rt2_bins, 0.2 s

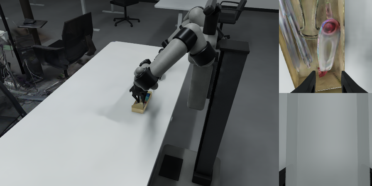R 312 -283 20, 0 50 -87, 100 -1 0, 74. L 301 69 61, -13 3 -99, -99 8 13, 29. Camera -34 1058 870, 27 -77 -58, -95 -33 0

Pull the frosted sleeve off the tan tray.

0 128 128 128 128 128 128 62 126 131 128 139 132 123 173
